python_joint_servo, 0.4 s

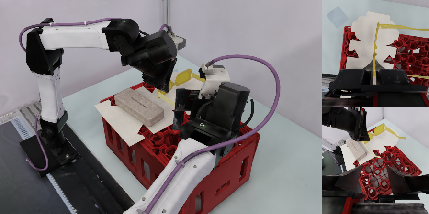R joints 15 59 63 -30 -43 -9, 248 -117 313, 45 83 -33, 85 -51 -14, 87. L joints -52 99 106 -68 -37 -49, 302 54 276, 72 7 -69, 12 -99 3, 4. Camera -179 -491 817, 49 58 -65, 77 -64 1
right.servo_j([0.270, 1.033, 1.094, -0.518, -0.747, -0.160])
right.gripper.move(0.087)
left.servo_j([-0.906, 1.733, 1.851, -1.183, -0.645, -0.859])
left.gripper.move(0.004)

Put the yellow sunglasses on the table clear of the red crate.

left.servo_j([-0.904, 1.814, 2.054, -1.350, -0.639, -0.847])
left.gripper.move(0.000)
